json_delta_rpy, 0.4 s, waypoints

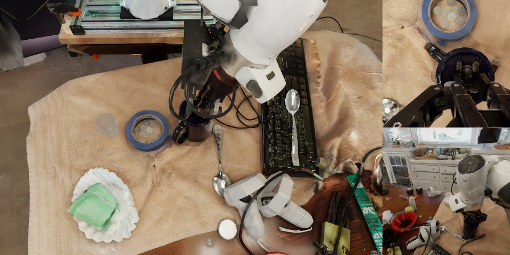R 457 165 120, -2 -36 -93, -100 5 0, 25. Camera 777 145 641, -45 0 -89, 0 100 1

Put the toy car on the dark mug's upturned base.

{"arm": {"position": {"x": -1.1, "y": -1.5, "z": 2.1}, "grip": 0.58}}
